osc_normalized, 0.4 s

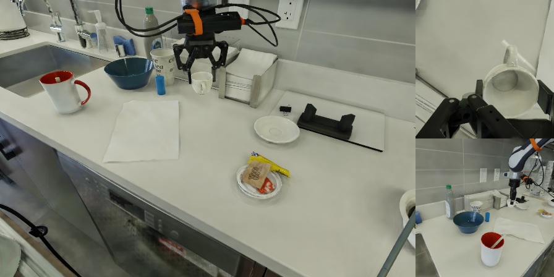R 581 -101 115, -1 -3 -100, -66 75 -2, 63. Camera 66 -427 399, 67 40 -63, 51 -86 0

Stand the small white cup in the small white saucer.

[0.009, -0.283, -0.037, -0.008, -0.004, -0.067, 0.47]
